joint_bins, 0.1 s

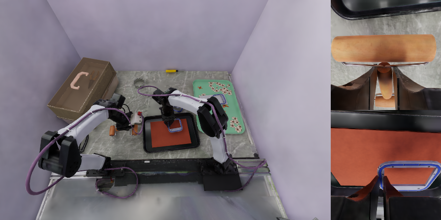R joints 45 120 92 -63 0 35, 247 -35 55, -2 -1 -100, 16 -99 0, 8. L joints -18 78 51 -55 25 69, 217 196 94, 0 -45 -89, -100 -3 1, 23. Camera -120 9 862, 50 -3 -86, -2 -100 2

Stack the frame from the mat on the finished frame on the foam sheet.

116 125 123 130 129 96 0 128 128 128 128 128 128 0
